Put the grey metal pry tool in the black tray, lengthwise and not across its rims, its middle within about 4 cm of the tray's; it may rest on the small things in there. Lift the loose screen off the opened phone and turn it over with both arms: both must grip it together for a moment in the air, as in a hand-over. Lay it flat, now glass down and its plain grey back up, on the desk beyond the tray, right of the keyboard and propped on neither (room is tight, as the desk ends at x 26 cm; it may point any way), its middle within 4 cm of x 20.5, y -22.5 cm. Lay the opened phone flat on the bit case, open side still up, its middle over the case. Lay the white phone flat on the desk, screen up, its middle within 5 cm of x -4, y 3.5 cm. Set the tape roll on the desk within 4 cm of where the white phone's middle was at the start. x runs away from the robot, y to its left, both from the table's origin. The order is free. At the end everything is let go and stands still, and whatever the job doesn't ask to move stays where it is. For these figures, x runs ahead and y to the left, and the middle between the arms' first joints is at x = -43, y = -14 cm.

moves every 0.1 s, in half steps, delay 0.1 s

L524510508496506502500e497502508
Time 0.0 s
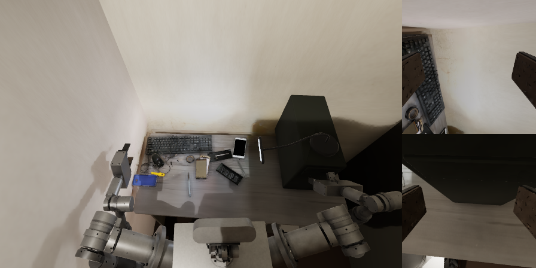C557 R642741337495582557600505501078e661766287 L416728371496537593506407537078e430775251

L586534524490524507500e490506527
L665570536480548517500e480510550
L722604526469566529500e473514580
L744630500462576544500e470512605
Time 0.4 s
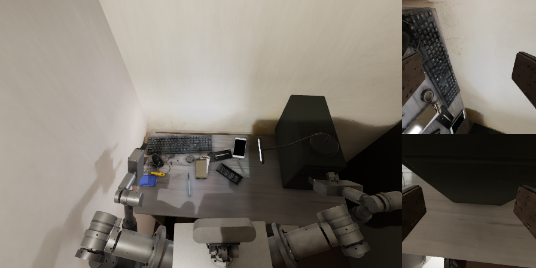C557 R642741337495582557600505501078e661766287 L446743376518552583530417546078e427776260

L730652469460580557500e470504617
L685664443460580567500e472496621
L620664432462572574500e476488619
L554646438468560573500e479482609
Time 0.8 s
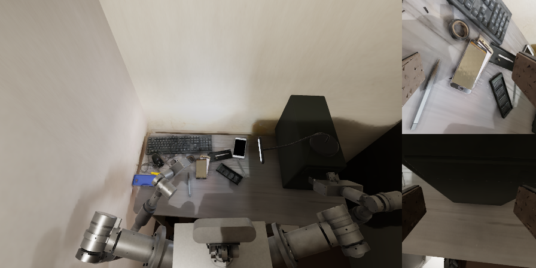C557 R642741337495582557600505501078e661766287 L483774368526582552580452535078e422776280

L505618454473548567500e482478594
L481582471481532553500e489480572
L481542486491518533500e495486544
L494512495496508512500e500494517
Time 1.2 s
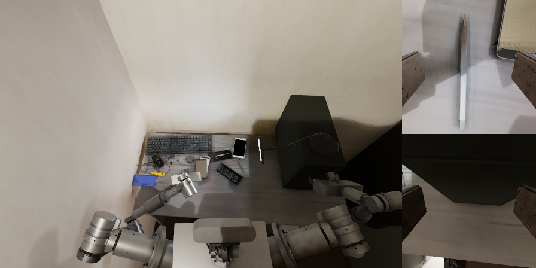C557 R642741337495582557600505501078e661766287 L485796359499595531599497512078e419773297

hold
hold
hold
hold
L498512499500498500460
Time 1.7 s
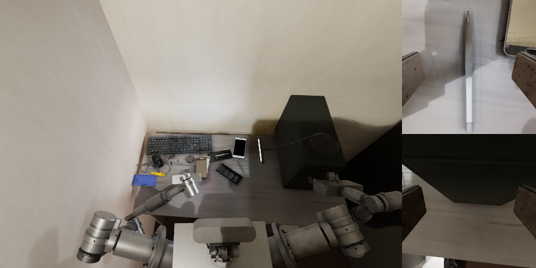C557 R642741337495582557600505501078e661766287 L485797359497595531600501510078e419772299

L497524500500498500460
L497518500500498500467
L498518499500498500485
L500524500500498500494
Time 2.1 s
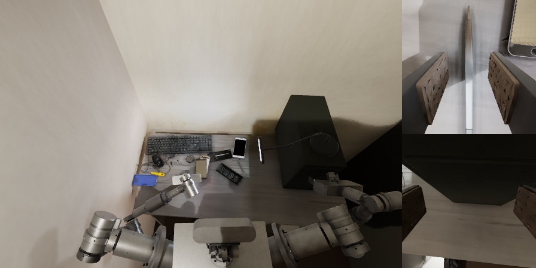C557 R642741337495582557600505501078e661766287 L485801359497595531599500510030e418773297

L498524499
L500520497
L501514498
L500510500
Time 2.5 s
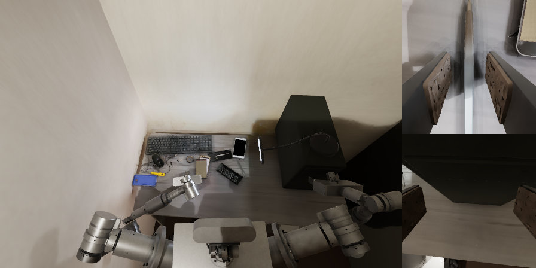C557 R642741337495582557600505501078e661766287 L484805358496595531599500511029e417773296

L500504500501500498471
L500500500501500498471
L500500500500500500489
hold
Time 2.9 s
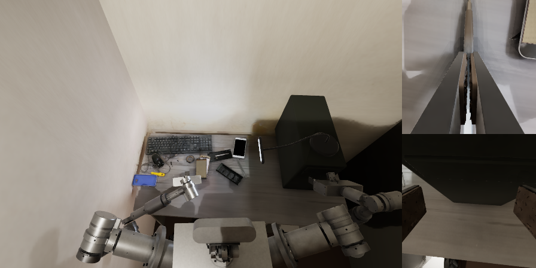C557 R642741337495582557600505501078e661766287 L484805359497595532599500511001e416773295

hold
hold
L504488498
L507478498
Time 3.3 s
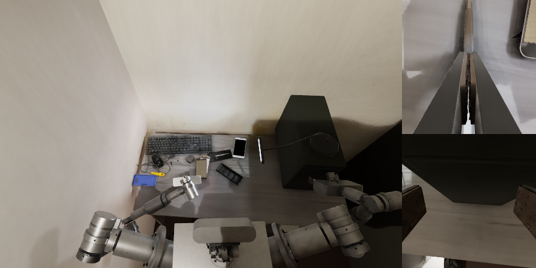C557 R642741337495582557600505501078e661766287 L484805359496595531599501511000e416773295

L504482501498502499500
L502480501
L500476500
L500472500
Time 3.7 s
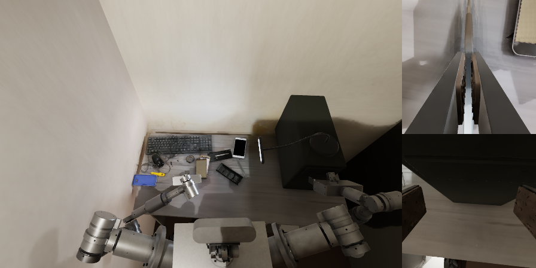C557 R642741337495582557600505501078e661766287 L484801358496595531599500510004e418773297

L502472501
L502472501
L502472501
L502472501
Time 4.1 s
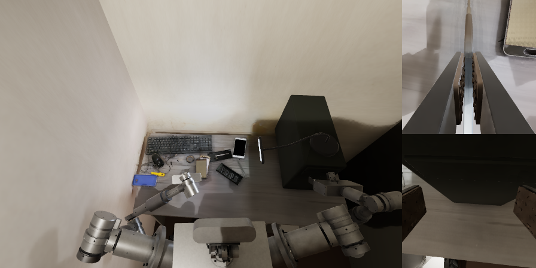C557 R642741337495582557600505501078e661766287 L484795358496595530599500510006e420772300

L500474500
L500484500
L500496500
L500500500
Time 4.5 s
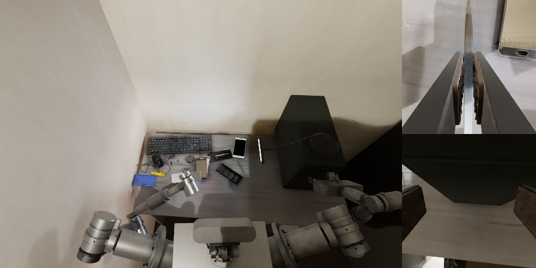C557 R642741337495582557600505501078e661766287 L484792358496595531599500510007e422772301

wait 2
L503500502e502500501
L510502510500508503493e504498508
L517506520499516504493e507494518
L525508531498522506493e511490526
L533510539496528505493e515486534
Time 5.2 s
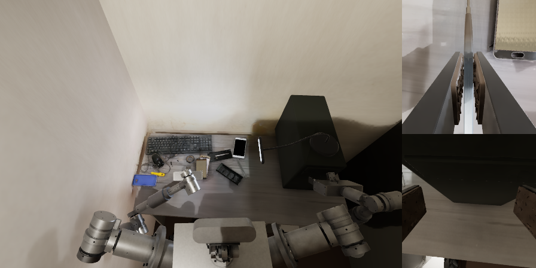C557 R642741337495582557600505501078e661766287 L487793361497595530600503502007e423771304

L540510547496534505493e517482540
L543510552495538506493e522478544
L550508557495542506493e526474549
L555506561495544506493e529470551
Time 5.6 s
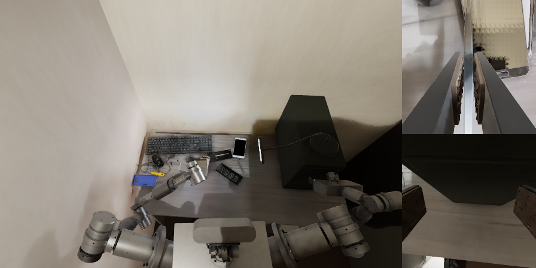C557 R642741337495582557600505501078e661766287 L495796371500596527597507475007e427767312

L556504562495546504493e531466553
L559500561494548501493e531462553
L561496563496548499493e533460552
L562492561496548499493e536456549
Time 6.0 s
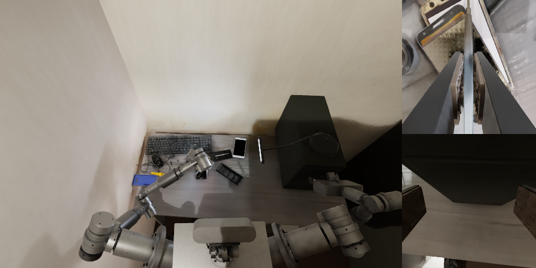C557 R642741337495582557600505501078e661766287 L507797384506597521582507443007e433760323

L563488557497546498493e537454547
L563484552498544493493e535452543
L561480548498544493493e535452541
L558478543499540492493e533452537
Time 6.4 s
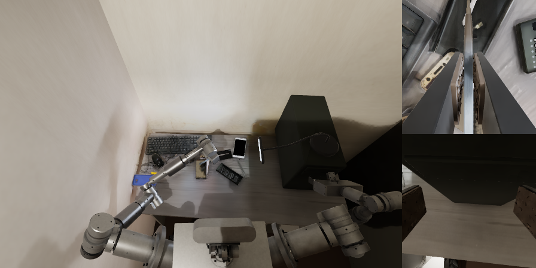C557 R642741337495582557600505501078e661766287 L520795395515598515557504418007e440751332

L557476537502536491494e532454531
L552476534502532491493e530458527
L547476527502530491493e528460523
L540478523502524491493e523466520
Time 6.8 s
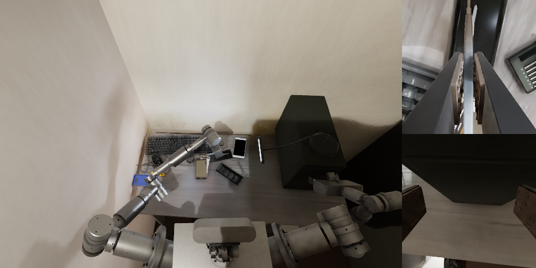C557 R642741337495582557600505501078e661766287 L531791403524597509533501406007e446742338

L532482517500518493493e519472514
L523486512501514496493e514478511
L514490508501508498493e508486506
L505496504e503496502
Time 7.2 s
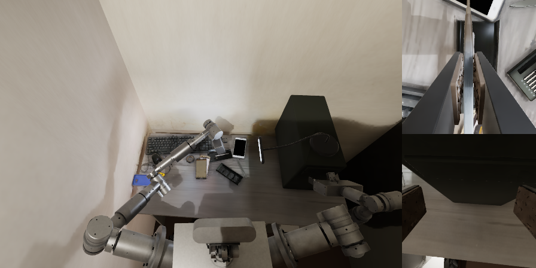C557 R642741337495582557600505501078e661766287 L536788406529595507521500402007e449737341

hold
hold
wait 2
L503512500
L504524498
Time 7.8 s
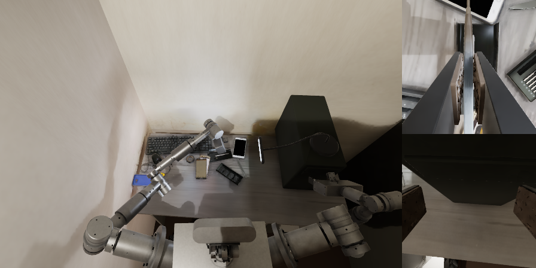C557 R642741337495582557600505501078e661766287 L537788406530595506520500402007e450736341

L502518497
L501516498
L502522501
L502526501
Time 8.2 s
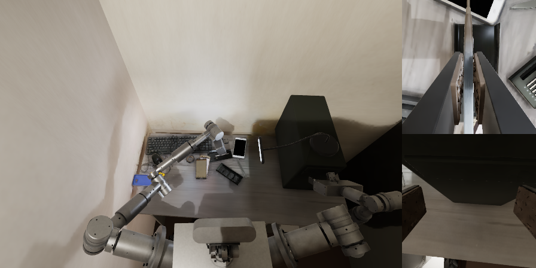C557 R642741337495582557600505501078e661766287 L538792406530595506520500402007e450737340

L500526500
L500526500498500499493
L500526500
L500526500
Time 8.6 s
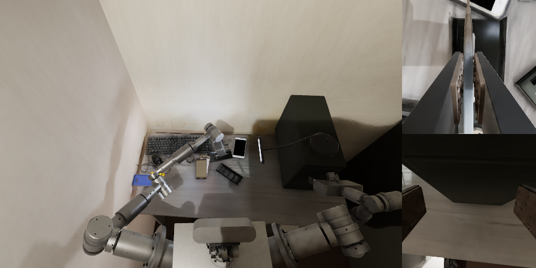C557 R642741337495582557600505501078e661766287 L538797406530595506520500402007e450738339

L500526500
L500516500e492498504
L500512500e491498506
L500514500
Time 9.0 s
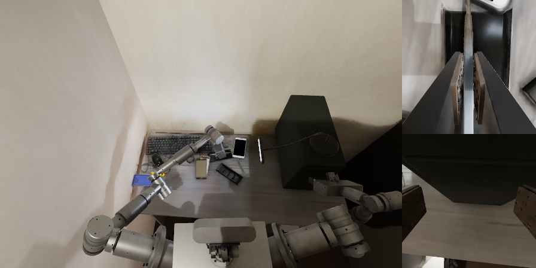C557 R642741337495582557600505501078e661766287 L539802405531595505520499402007e450739339

L499512502
L498510499
L498506499500500500514
L498504499500500500507
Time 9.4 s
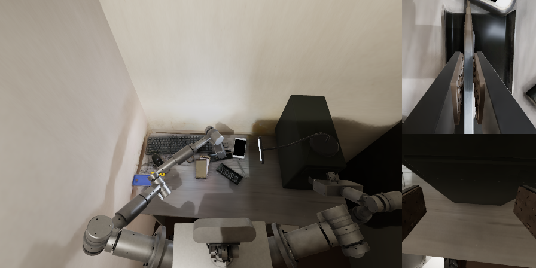C557 R642741337495582557600505501078e661766287 L539803406531595506520499402010e450739339

hold
hold
hold
hold
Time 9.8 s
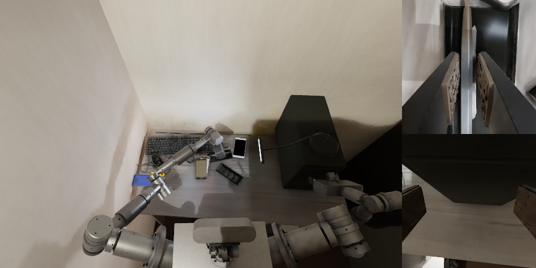C557 R642741337495582557600505501078e661766287 L538804406531595506520499402014e450739339

hold
L499488504
L498476506
L496478505
L498480503500498500540
L500476500500498500540
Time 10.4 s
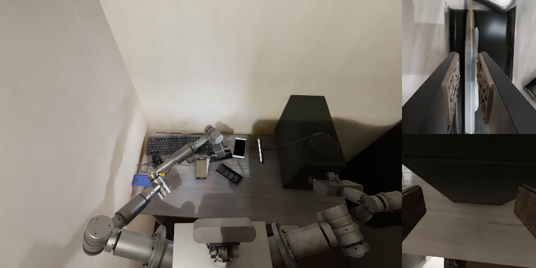C557 R642741337495582557600505501078e661766287 L538801406530595506520500402023e449738339

L502472501501500498540
L502472501501500498524
L500486500500500500511
Le495492506
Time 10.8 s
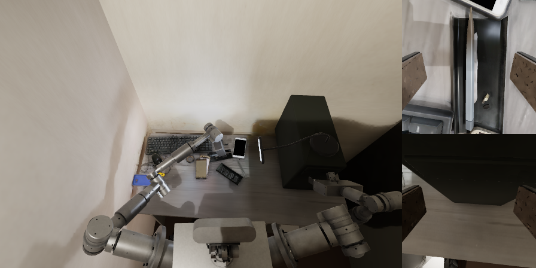C557 R642741337495582557600505501078e661766287 L538796406531595506520500402076e449738340

hold
hold
hold
hold
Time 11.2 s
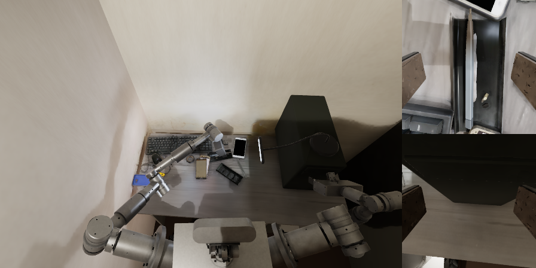C557 R642741337495582557600505501078e661766287 L538796406531595506520500402076e448737341

L502498501495494494500e494502501
L509488502479476474500e477512500
L512468511460456450500e457526498
L502442531447440433500e438536493
L483414557439432425500e430542487
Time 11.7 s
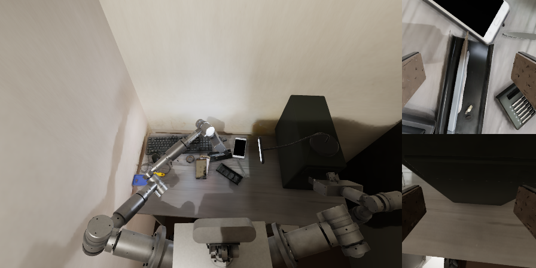C557 R642741337495582557600505501078e661766287 L541790408554584497539472412076e442740341

L456394582439432422500e429540485
L431392596444436428500e434536481
L423408587454450441500e449530482
L443442557473470462500e468518489
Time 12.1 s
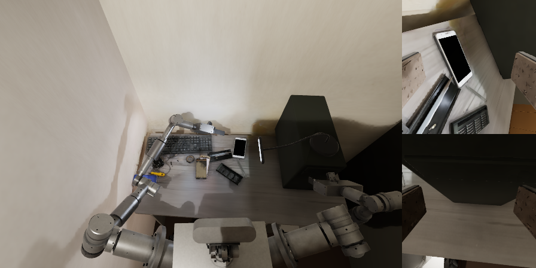C557 R642741337495582557600505501078e661766287 L528767427592540507539416461076e429748338

L472478524491488486500e486508495
L495498504
hold
hold
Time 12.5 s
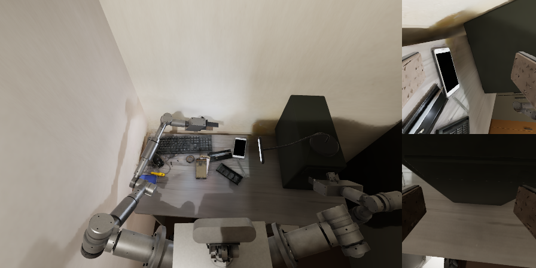C557 R642741337495582557600505501078e661766286 L525764430594534510535412467076e425750337

hold
R500502500e498500499
R496510502496504502500e495504494
R490520503493506502500e492506487
R488530503490508503500e485510476
R483538502488514506500e480512470
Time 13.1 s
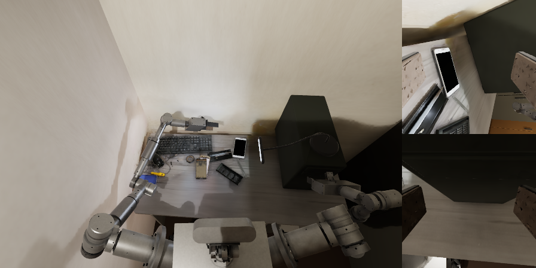C557 R640744338496584554600507496078e659768284 L525764430594534510535412467076e425750337

R480548500486516505500e475514464
R477556498483516502500e471516456
R472564494482518504500e470514453
R470568490482520501500e465514444
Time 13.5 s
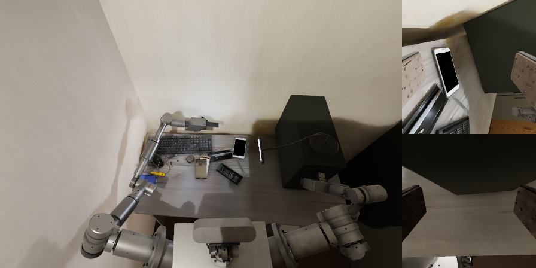C557 R636754338499589546598509484078e654770277 L525764430594534510535412467076e425750337

R468572483481520498500e463512443
R464572478485518496500e461510439
R460570473486518495500e460506433
R459568467485518494500e460504440
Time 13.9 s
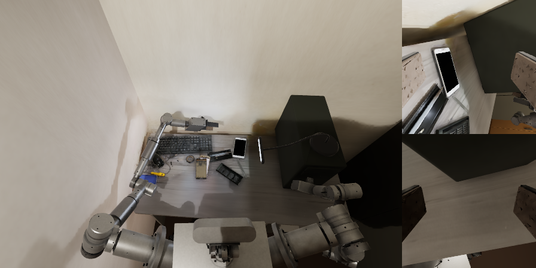C557 R629768334506594535595505469078e647772264 L525764430594534510535412467076e425750337

R459562465489516492500e460500440
R457554463492512491500e462496437
R455546459494510491500e461494441
R454538461497510490500e463492443
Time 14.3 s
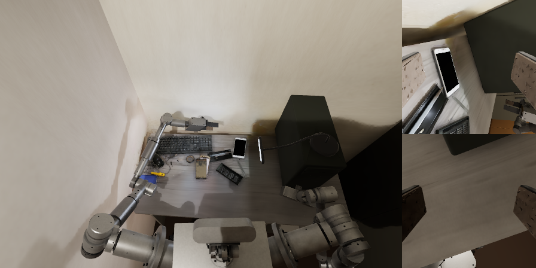C557 R620781327515595527591497458078e639772252 L525764430594534510535412467076e425750337

R456530462499508492500e465490449
R458520466502506491500e467490453
R461514471503504492500e471490459
R464508475502502494500e475490464
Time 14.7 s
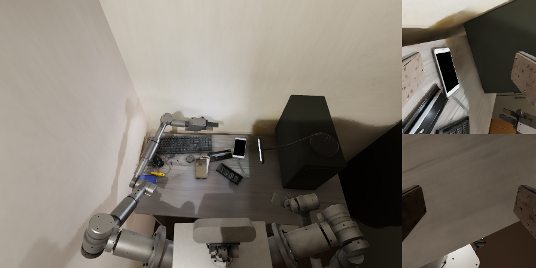C557 R610786320524594526588491453078e632770240 L525764430594534510535412467076e425750337

R470502477504502495500e477490470
R475500484505502496500e485490474
R481500488e487492480
R488498493e490496490
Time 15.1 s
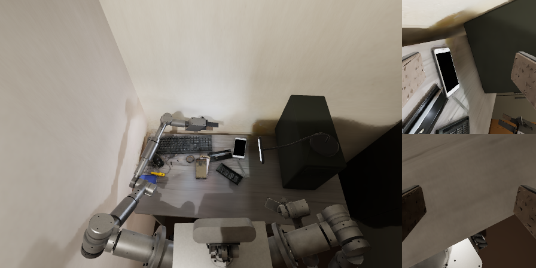C557 R606787316526592528587490451078e629768235 L525764430594534510535412467076e425750337

R495498496e496498495
hold
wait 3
R499504512504500498500e500502503
R497512540510500497500e498508513
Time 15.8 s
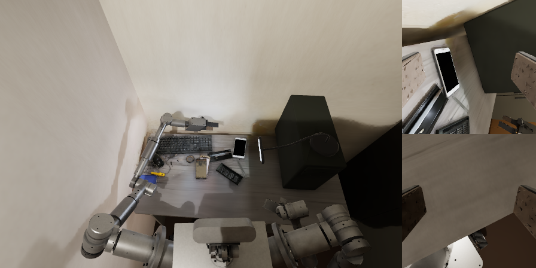C557 R604787317527592529587490451078e627769235 L525764430594534510535412467077e425750337

R493520580516500495500e490516530
R488526616523500492500e481522546
R481530646529500491500e475526556
R473528667533496489500e471526566
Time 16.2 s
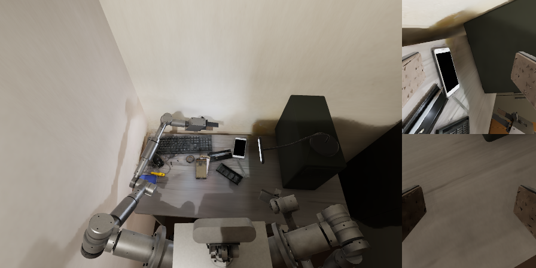C557 R603792335531586541586493450078e625771241 L525764430594534510535412467077e425750337

R465522678537492487500e470524570
R453514684538488489500e468522573
R439508679538484489500e465518577
R428500671538482489500e464512575
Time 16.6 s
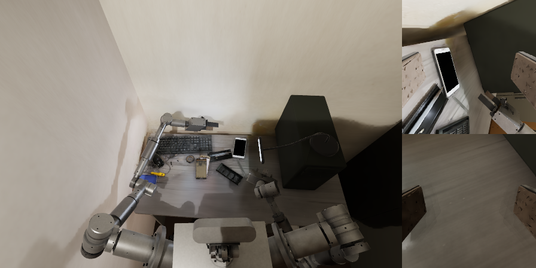C557 R594796373534569564589498455078e619776256 L525764430594534510535412467077e425750337

R417496655534478488500e462508571
R411492636530476490500e463504567
R411492613525476494500e467500558
R420494587519480494500e473498547
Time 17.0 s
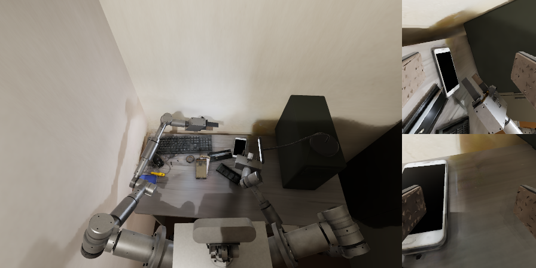C557 R577796404526549583595500470078e612777269 L525764430594534510535412467077e425750337

R437496561514484495500e478498536
R461496533510490497500e488498519
R486498512e495500506
R498498503
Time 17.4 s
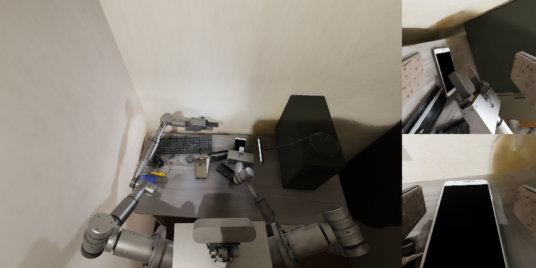C557 R566795415519540589598500479078e608777276 L525764430594534510535412467077e425750337

hold
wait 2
R494506508498500493500
R487510518497498488500
R484510521497498488500
